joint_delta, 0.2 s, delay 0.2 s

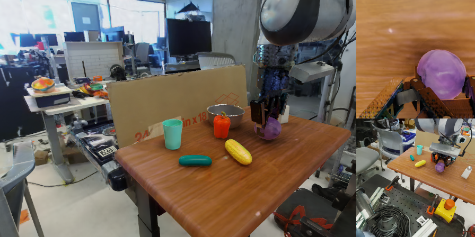R joints 3 26 -8 -126 5 151 -12, 547 -57 29, -2 -1 -100, -5 100 -1, 49. Camera 275 431 253, 76 -55 -35, -59 -81 -1

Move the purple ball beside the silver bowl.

R496511509508517509499460
